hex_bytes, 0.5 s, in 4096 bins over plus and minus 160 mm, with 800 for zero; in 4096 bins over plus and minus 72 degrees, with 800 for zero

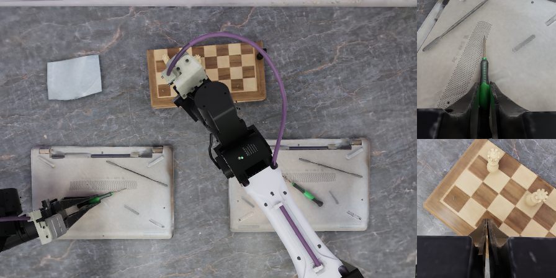R -46 652 94, -54 57 61, 75 1 66, 3. L -277 701 -173, 89 33 31, 34 -3 -94, 12. Camera 739, 0 100 -3, 100 0 0

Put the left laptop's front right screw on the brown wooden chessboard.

7EB7FA80A800800800FDD800800800800800800FFF
